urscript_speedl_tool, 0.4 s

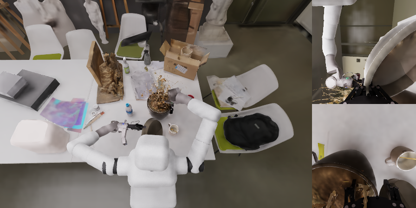R 131 1145 597, -5 100 4, 28 5 -96, 66. L -69 1103 412, 99 -12 -8, 11 99 -3, 5. Camera 1343, 1 87 49, 100 -1 0

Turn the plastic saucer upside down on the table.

speedl(in_tool([0.000, 0.000, 0.000, 0.00, 0.00, 0.00]), a=5) # right
rq_move(17) # right
speedl(in_tool([-0.015, 0.008, -0.039, -0.12, 0.01, 0.03]), a=5) # left
rq_move(109) # left
